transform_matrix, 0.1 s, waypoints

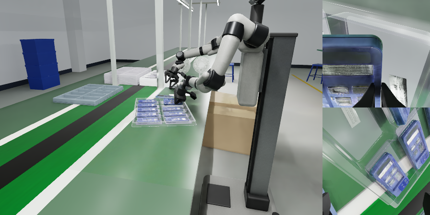R 493 -257 119, 23 59 -77, 22 74 63, 78. L 409 -117 28, 39 -33 -86, -29 84 -46, 5. Camera 130 1278 477, 25 -91 -32, -96 -26 0
right matrix: -0.947 0.224 0.230 0.493 0.319 0.742 0.590 -0.257 -0.039 0.632 -0.774 0.119; gripper: 0.078
left matrix: -0.874 -0.287 0.391 0.409 -0.425 0.843 -0.331 -0.117 -0.235 -0.455 -0.859 0.028; gripper: 0.005

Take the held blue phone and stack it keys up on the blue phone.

right matrix: -0.922 0.309 0.234 0.454 0.366 0.498 0.786 -0.227 0.126 0.811 -0.572 0.135; gripper: 0.079
left matrix: -0.892 -0.311 0.328 0.402 -0.452 0.589 -0.670 -0.107 0.015 -0.746 -0.666 0.083; gripper: 0.000
